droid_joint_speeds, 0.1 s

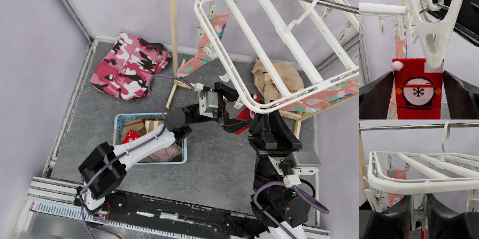R joints 30 60 47 46 18 -12, 332 -172 448, 84 15 52, 17 -98 1, 19. L joints -43 120 87 69 31 -21, 358 -165 364, 16 -85 51, -99 -17 2, 67. Camera 149 0 858, 28 5 -96, 17 -99 0

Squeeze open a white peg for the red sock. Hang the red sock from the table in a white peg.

[0.00, 0.00, 0.00, 0.00, 0.00, 0.00, 0.94, 0.01, 0.00, 0.02, 0.00, 0.01, -0.01, 0.37]
